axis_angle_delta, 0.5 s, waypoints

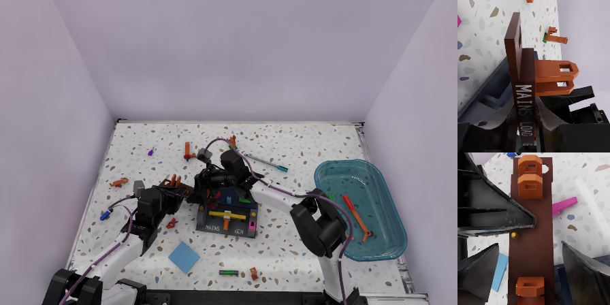R 335 147 125, 8 93 -36, 83 -26 -49, 75. L 339 186 125, 86 -18 -49, 44 -25 86, 18. Camera -94 14 996, 56 1 -83, 1 -100 -1

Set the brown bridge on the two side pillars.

right position: 0.1 0.1 0.1; rotation: 0.82 -0.57 -0.10 0.6; gripper: 7.6
left position: 0.0 0.0 0.0; gripper: 0.0
